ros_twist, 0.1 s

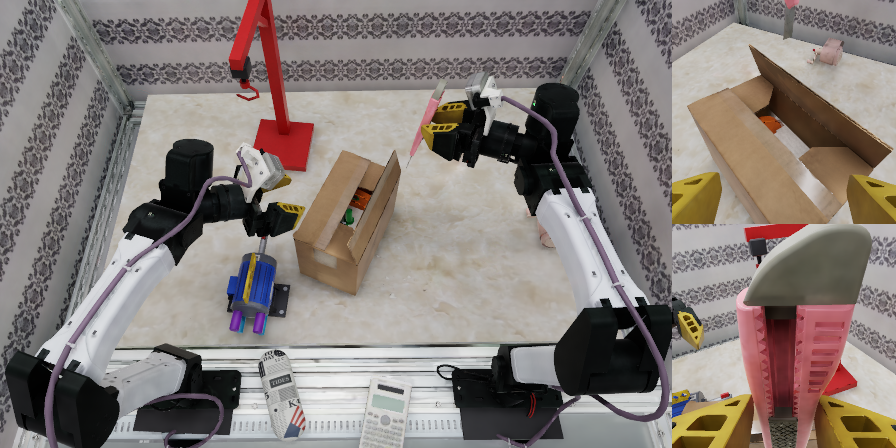R 354 -143 360, 43 90 -11, 89 -44 -10, 29. L 266 90 280, 35 -85 -40, -91 -41 5, 61. Camera -169 3 956, 49 2 -87, 0 -100 -2

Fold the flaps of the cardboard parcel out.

right_twist: {linear: {x: 0.111, y: -0.087, z: -0.009}, angular: {x: -0.03, y: 0.07, z: -0.11}}
right_gripper: {position: 0.000}
left_twist: {linear: {x: -0.052, y: -0.075, z: -0.001}, angular: {x: 0.17, y: 0.32, z: 0.29}}
left_gripper: {position: 0.061}
